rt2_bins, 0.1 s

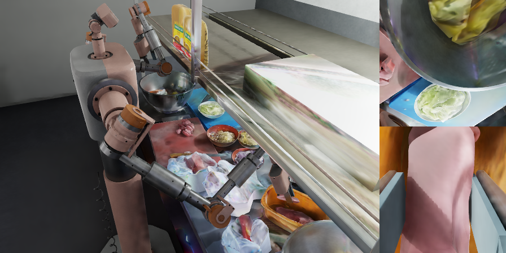R 584 -506 109, 30 -34 -89, -75 -66 0, 29. L 305 453 361, 28 2 -96, 62 76 19, 78. Camera -67 -1056 962, 31 77 -56, 93 -37 0

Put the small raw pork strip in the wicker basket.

0 125 121 116 134 133 123 167 128 128 128 128 128 128 0
